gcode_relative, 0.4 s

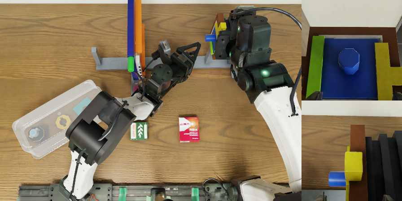R 428 -190 285, 82 1 -57, 1 -100 0, 36. L 438 -118 182, 74 -67 1, 0 1 100, 44. Camera 22 31 890, 33 -1 -94, 0 -100 1

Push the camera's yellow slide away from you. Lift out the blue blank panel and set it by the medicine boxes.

T1 G91 G1 X0.0 Y0.0 Z0.0 A0.0 B0.0 C0.0 S36.5
T2 G91 G1 X-1.0 Y-0.5 Z-0.7 A-0.2 B0.2 C-0.3 S44.4
